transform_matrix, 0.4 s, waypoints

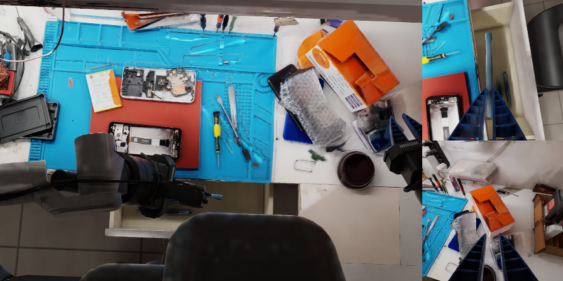R 337 -327 225, 78 19 -60, 25 -97 1, 19. L 210 84 60, 0 -42 -91, -99 15 -7, 9. Camera 138 7 1120, 17 1 -99, 4 -100 0
right matrix: 0.576 0.246 0.780 0.337 0.151 -0.969 0.194 -0.327 0.803 0.006 -0.596 0.225; gripper: 0.019
left matrix: -0.161 -0.987 0.002 0.210 -0.898 0.145 -0.415 0.084 0.410 -0.069 -0.910 0.060; gripper: 0.009

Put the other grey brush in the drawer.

right matrix: 0.575 0.245 0.781 0.337 0.151 -0.970 0.193 -0.327 0.804 0.006 -0.594 0.225
left matrix: -0.112 -0.992 -0.063 0.166 -0.900 0.128 -0.416 0.091 0.420 0.010 -0.907 0.068; gripper: 0.000
